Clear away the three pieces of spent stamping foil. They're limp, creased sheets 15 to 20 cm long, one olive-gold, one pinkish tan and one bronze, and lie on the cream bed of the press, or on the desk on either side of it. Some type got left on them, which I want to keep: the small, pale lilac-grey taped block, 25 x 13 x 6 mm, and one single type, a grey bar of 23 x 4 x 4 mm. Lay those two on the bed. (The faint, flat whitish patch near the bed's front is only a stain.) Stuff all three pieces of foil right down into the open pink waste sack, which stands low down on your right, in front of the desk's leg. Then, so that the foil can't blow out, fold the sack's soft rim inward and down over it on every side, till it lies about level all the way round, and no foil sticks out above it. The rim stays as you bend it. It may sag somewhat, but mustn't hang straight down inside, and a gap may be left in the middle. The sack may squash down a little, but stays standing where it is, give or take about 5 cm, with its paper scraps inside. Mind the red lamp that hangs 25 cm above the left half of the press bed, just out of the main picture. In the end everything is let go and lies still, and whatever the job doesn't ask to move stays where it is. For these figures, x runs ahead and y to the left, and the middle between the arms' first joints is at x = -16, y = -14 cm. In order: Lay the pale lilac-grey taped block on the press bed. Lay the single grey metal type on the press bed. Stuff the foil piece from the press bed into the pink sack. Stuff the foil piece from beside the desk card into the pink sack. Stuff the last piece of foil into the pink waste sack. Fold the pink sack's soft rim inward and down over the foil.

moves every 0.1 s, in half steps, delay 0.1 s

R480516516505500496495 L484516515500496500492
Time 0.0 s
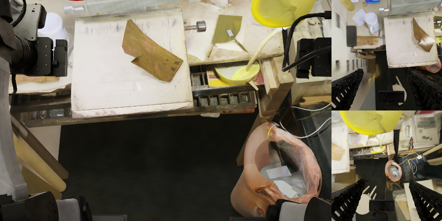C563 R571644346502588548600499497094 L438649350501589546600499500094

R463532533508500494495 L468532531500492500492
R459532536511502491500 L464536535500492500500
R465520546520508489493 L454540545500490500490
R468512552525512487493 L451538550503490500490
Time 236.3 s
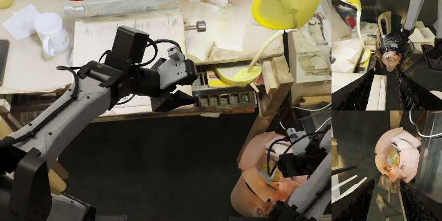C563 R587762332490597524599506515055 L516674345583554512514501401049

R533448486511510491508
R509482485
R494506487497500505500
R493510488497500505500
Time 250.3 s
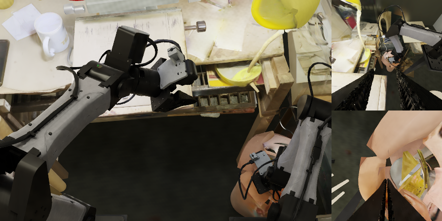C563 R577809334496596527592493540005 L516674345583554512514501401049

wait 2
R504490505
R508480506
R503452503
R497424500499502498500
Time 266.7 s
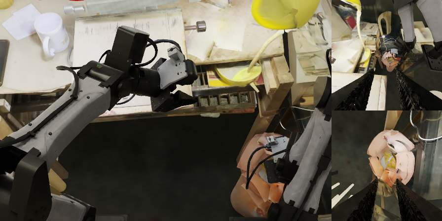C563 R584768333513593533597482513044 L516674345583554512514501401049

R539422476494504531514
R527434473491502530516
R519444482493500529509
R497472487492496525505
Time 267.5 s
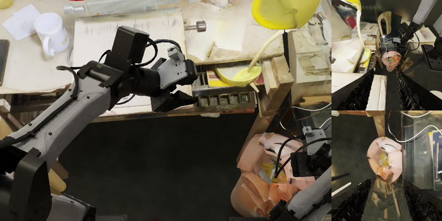C563 R595750330503594534600495506070 L516674345583554512514501401049

R496500501498498507500
hold
hold
hold
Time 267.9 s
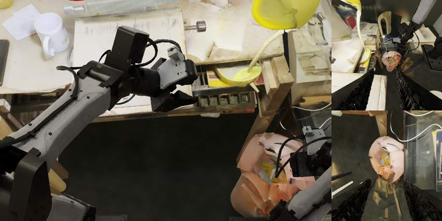C563 R595750330500594533600497507070 L516674345583554512514501401049

hold
hold
hold
hold
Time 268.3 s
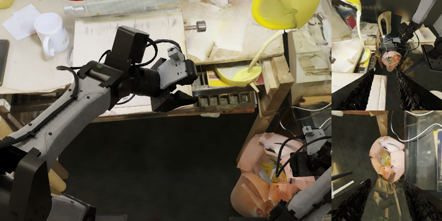C563 R594750330499594533600498507070 L516674345583554512514501401049

hold
hold
hold
hold
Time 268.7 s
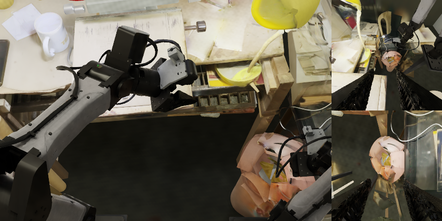C563 R594750330499594533600498507070 L516674345583554512514501401049

hold
hold
hold
hold
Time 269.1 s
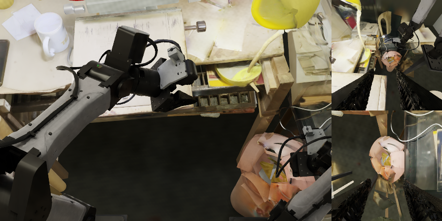C563 R594750330499594533600498507070 L516674345583554512514501401049

hold
hold
hold
hold
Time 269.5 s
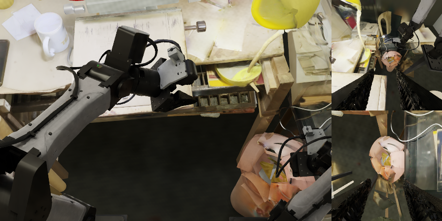C563 R594750330499594533600498507070 L516674345583554512514501401049

done
